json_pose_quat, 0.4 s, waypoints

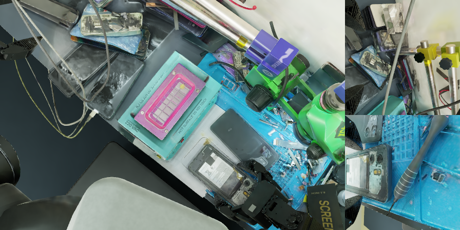R 266 -71 6, 1 61 -79, -100 1 0, 80. L 268 450 186, 76 -30 -58, -37 -93 0, 92. Camera 172 15 1073, 12 10 -99, 62 -79 0
{"right": {"position": [0.266, -0.071, 0.006], "rotation": [0.232, -0.665, 0.672, 0.227], "gripper": 0.080}, "left": {"position": [0.268, 0.450, 0.186], "rotation": [0.088, 0.872, -0.168, 0.452], "gripper": 0.092}}

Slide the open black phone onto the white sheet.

{"right": {"position": [0.266, -0.072, 0.010], "rotation": [0.231, -0.665, 0.673, 0.227], "gripper": 0.071}}
